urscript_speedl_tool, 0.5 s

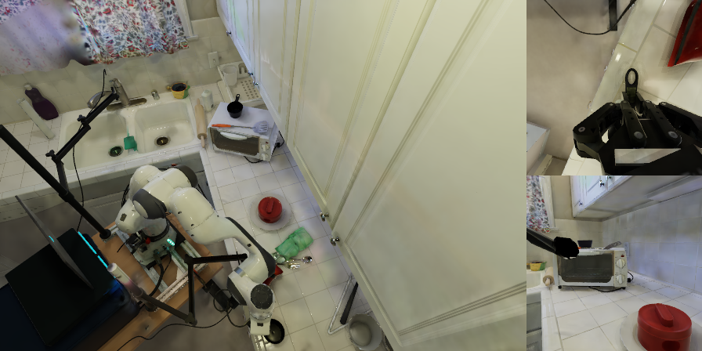R -10 1250 224, -3 100 2, 73 0 69, 18. Camera 1290, 0 81 59, 100 0 0

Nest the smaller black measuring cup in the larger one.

speedl(in_tool([-0.005, 0.029, -0.075, 0.00, 0.00, 0.00]), a=5)
rq_move(254)
